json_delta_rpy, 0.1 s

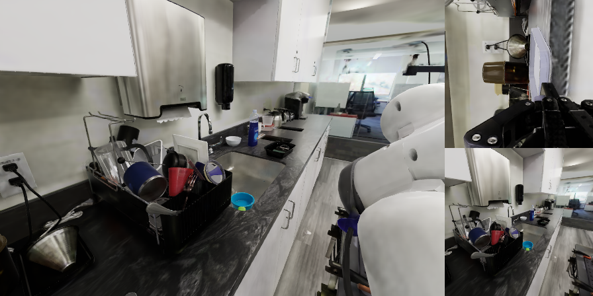R 276 571 18, 99 -13 0, 0 -1 -100, 0. Camera 247 570 441, 54 -77 -34, -82 -58 0

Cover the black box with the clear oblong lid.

{"arm": {"position": {"x": 0.7, "y": 0.9, "z": -0.4}, "rotation": {"roll": 0.0, "pitch": 0.0, "yaw": -0.2}, "grip": 0.45}}
